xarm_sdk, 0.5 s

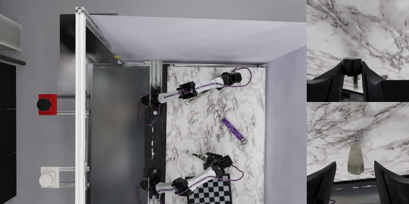R 359 -97 105, 2 -1 -100, -20 -98 1, 67. L 418 419 88, 5 4 -100, 57 -82 -1, 28. Camera 52 286 1995, -3 0 -100, 100 1 -3
right.set_servo_cartesian([358.6, -96.5, 105.5, 179.5, -1.4, -11.6])
right.set_gripper_position(675)
left.set_servo_cartesian([418.2, 418.7, 87.9, -179.5, -3.6, 34.6])
left.set_gripper_position(281)

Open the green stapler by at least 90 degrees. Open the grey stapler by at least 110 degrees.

right.set_servo_cartesian([292.8, -83.9, 131.3, 179.4, -1.4, -11.6])
right.set_gripper_position(682)
left.set_servo_cartesian([419.2, 420.5, 102.8, -179.8, -10.3, 34.6])
left.set_gripper_position(149)
